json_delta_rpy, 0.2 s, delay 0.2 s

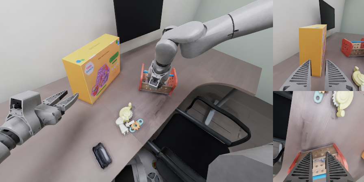R 484 -223 163, 33 -16 -93, 55 84 5, 43. L 417 211 216, 87 -34 -35, -37 -93 0, 47. Base. Head -12 48. Camera 48 11 625, 65 -19 -74, -19 -98 9

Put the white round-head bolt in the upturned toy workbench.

{"right": {"position": {"x": -30.2, "y": 25.5, "z": -15.7}, "rotation": {"roll": 6.6, "pitch": 8.9, "yaw": -8.9}}, "left": {"grip": 0.40}}
